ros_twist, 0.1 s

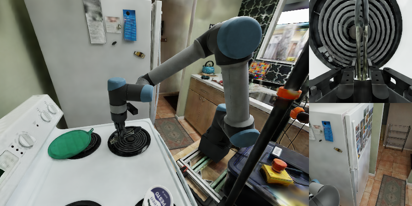R 252 544 79, 0 0 -100, -100 -4 0, 19. Camera -249 710 531, 72 -54 -45, -57 -82 6

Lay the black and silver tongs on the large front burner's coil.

twist: {linear: {x: 0.008, y: -0.017, z: -0.017}, angular: {x: 0.00, y: 0.00, z: 0.00}}
gripper: {position: 0.000}
